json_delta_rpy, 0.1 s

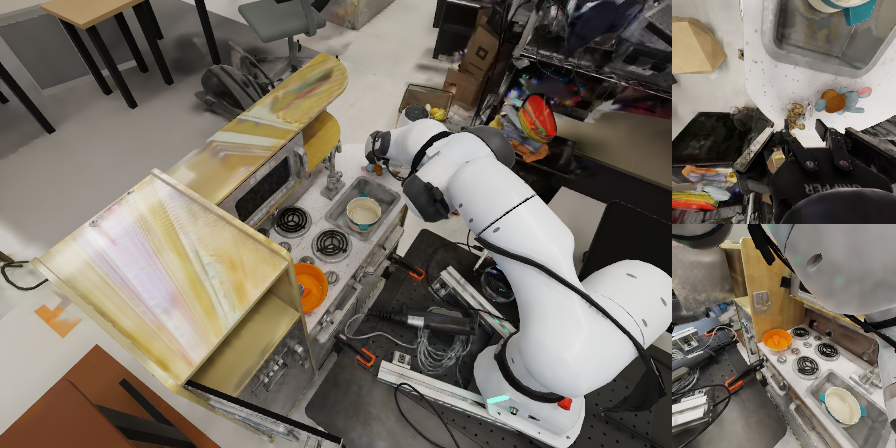R 577 -535 47, 19 -26 -95, 96 25 13, 52. Camera 197 365 1027, 34 -46 -82, -81 -59 0

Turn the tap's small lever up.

{"arm": {"position": {"x": -1.7, "y": 2.7, "z": 10.2}, "rotation": {"roll": 0.0, "pitch": -0.2, "yaw": 0.1}, "grip": 1.00}}
